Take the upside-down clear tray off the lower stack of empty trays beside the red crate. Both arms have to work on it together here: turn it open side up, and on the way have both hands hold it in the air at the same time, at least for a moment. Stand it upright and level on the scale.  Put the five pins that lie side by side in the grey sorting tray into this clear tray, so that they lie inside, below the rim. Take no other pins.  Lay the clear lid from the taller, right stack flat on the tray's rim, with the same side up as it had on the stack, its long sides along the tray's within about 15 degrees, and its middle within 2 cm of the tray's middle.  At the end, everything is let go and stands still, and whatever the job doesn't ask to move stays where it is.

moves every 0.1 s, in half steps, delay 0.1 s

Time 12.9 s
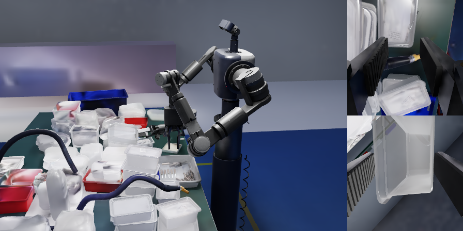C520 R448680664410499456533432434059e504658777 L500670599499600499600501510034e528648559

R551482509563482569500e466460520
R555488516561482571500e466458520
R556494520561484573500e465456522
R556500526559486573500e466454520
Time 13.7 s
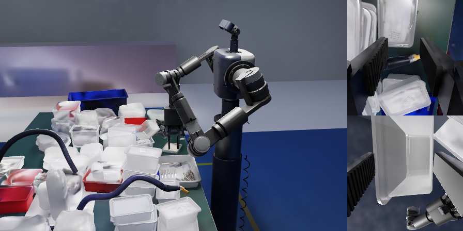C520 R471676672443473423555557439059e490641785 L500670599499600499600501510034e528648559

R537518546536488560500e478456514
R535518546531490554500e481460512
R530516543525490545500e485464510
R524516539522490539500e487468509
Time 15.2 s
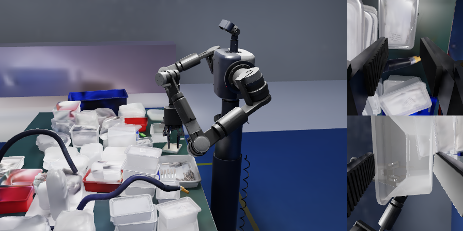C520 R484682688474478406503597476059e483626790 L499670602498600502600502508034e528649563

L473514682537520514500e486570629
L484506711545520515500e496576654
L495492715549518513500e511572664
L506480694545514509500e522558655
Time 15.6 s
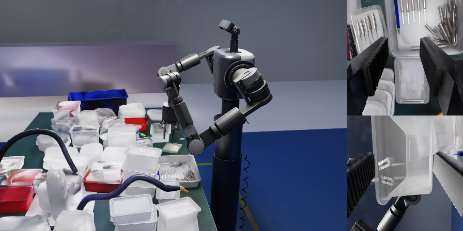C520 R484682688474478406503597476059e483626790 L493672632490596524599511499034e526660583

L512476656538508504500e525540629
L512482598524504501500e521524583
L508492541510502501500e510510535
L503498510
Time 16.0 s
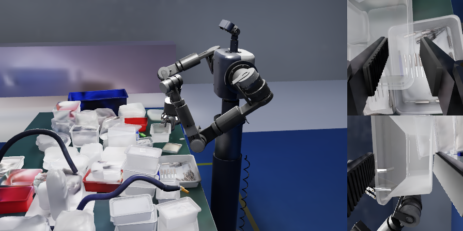C520 R484682688474478406503597476059e483626790 L494668664488586549599516497034e530669609

hold
hold
hold
L501522512500498496500e516512504
L504562539501494492500e543534515
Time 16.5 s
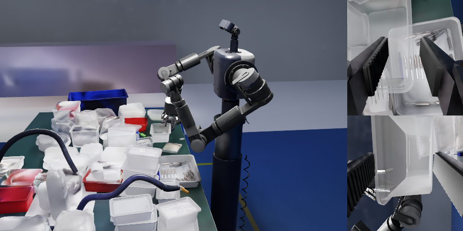C520 R484682688474478406503597476059e483626790 L495668665487586550599516497034e530669609

L509572543499494490500e550538517
L514542524499498492500e527520509
L505510507
hold
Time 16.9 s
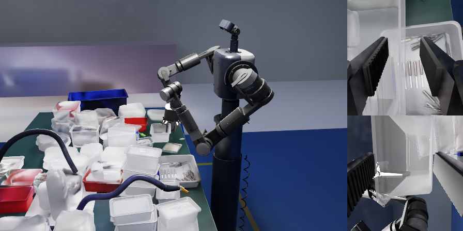C520 R484682688474478406503597476059e483626790 L496678671490586549599511500034e537675612

hold
hold
L500500500500500502466
L500500500500500500466
L500500500500500500478
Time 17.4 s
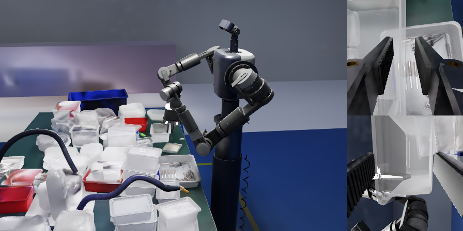C520 R484682688474478406503597476059e483626790 L495678671490586549599511500023e537675612

hold
hold
hold
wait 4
R500500500500500500517
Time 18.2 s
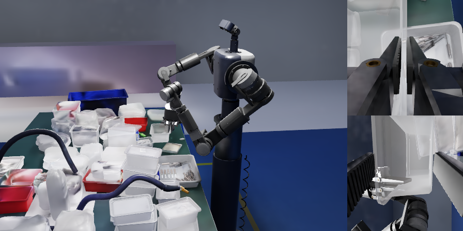C520 R484682689474478406504597476059e483626790 L495678671490586550599512500005e537675612

R500500500500500500517
R500500500500500498514
R500500500500500498504
hold
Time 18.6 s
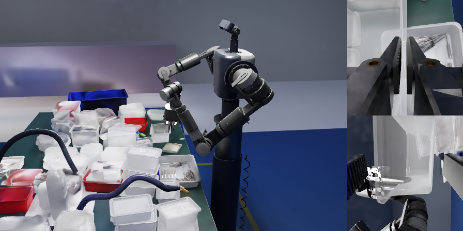C520 R484682689474478406503597477074e483625790 L495678671490586550599512500005e537675612

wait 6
R477500532506506503500e494484517
R415492616519520510500e480434560
R357474712534538520500e475380606
R339446771540552522500e486350631
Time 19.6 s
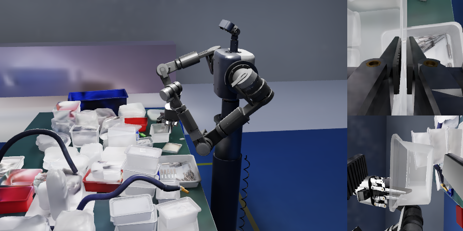C520 R473681704466485407497599486074e481617797 L495678671490586550599512500005e537675612

R365430765536552520500e505356625
R420442687523536512500e513400588
R469470581510516505500e510456539
R492492517
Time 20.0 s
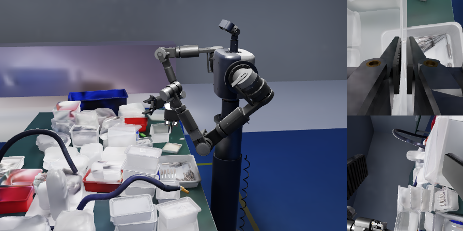C520 R450670748441498420485598509074e481594818 L495678671490586550599512500005e537675612

hold
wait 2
L499504510e502500500
L496514538e502500504
L492528574e503500510
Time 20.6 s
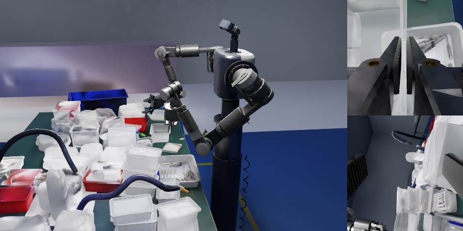C520 R450670749440499420485598510074e481593819 L495679673489586550599512500005e537675612

L497546606498504500496e504500519
L506562631e507500525
L519578647498506500496e509500527
L532592654498506500496e511500529
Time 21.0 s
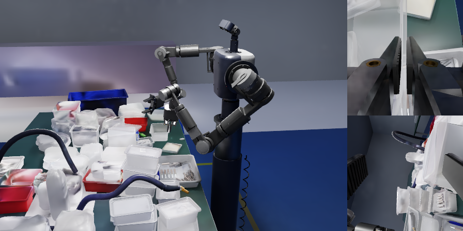C520 R450670749440499420485598510074e481593819 L493686693489586550599513500005e538675615

L546600650498506502496e511500531
L558602639498506502496e513500532
L562598619498506502496e513500532
L558586595500508502496e511502527
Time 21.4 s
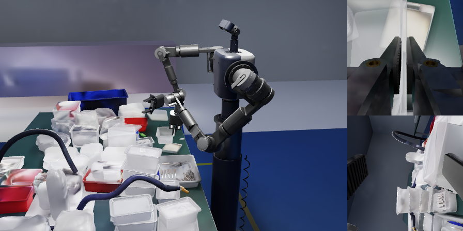C520 R450670749440499420485598510074e481593819 L502708728489586550599514496005e540675621

L549568568500506502496e510502519
L532542538e507500513
L514518516e503500506
L504504504
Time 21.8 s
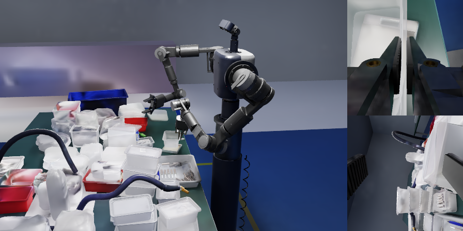C520 R450670749440499420485598510074e481593819 L511719740490586550599516493005e542675625

hold
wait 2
L500512498e505504494
L501538494e513512487
L501546490e516514486
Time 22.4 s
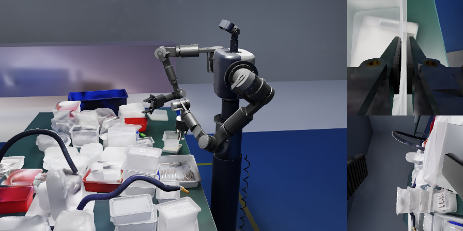C520 R450670749440499420485598510074e481593819 L511721741490585551599516493005e543675625

L503528492e509508491
L502508496
hold
hold
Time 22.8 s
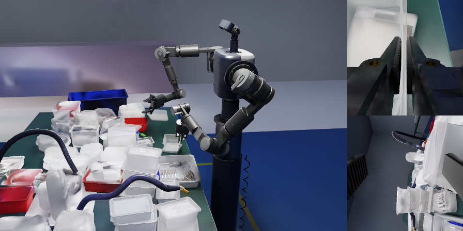C520 R450670749440499420485598510074e481593819 L511726740490586551599515493005e544677624

hold
L500500500500500500540
L500500500500500500540
L500500500500500500540
L500500500500502500525
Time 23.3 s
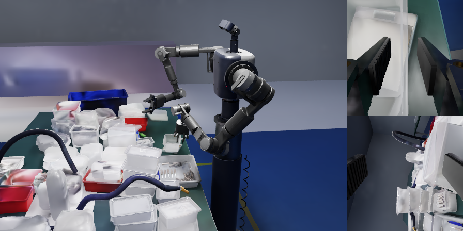C520 R450670749440499420485598510074e481593819 L511726739490586551599515493035e544677624

L500500500500500500512
L498500500500500502506
hold
hold
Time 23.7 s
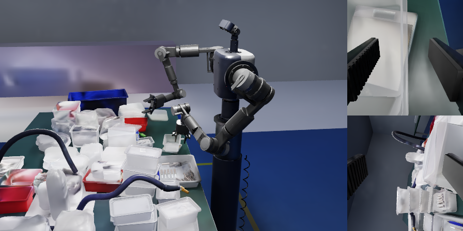C520 R450670749440499420485598510074e481593819 L511726739490586550598516493052e544677623

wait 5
L500472496e492494501
L501422486e474482501
L499410486e470480503
L496448496e482488502
L496486500
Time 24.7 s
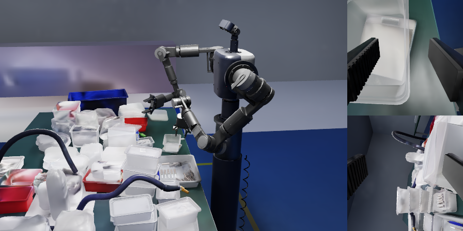C520 R450670749440499420485598510074e481593819 L512715737490586550598516493052e541675623

hold
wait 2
L484512458496496496500e502506478
L450544348483488490500e510520423
L423570224472480483500e523528362
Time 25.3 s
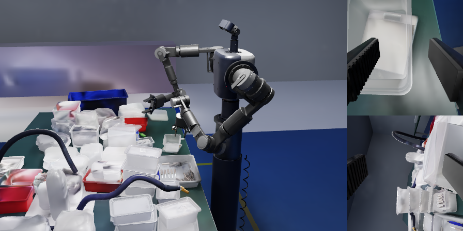C520 R450670749440499420485598510074e481593819 L509715729491587548599514494052e541675619

L448546305481484488500e518518401
L462536285481482488500e527512394
L478530232475484485500e540508373
L482522271479482488500e536502389
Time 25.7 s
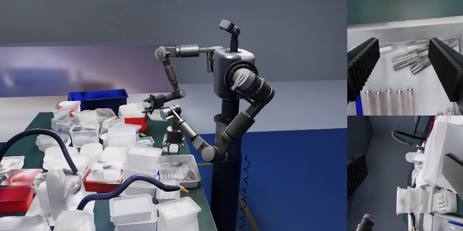C520 R450670749440499420485598510074e481593819 L499724681495595532600504503052e545679598

L494506403492492495500e517500452
L498502478
hold
hold
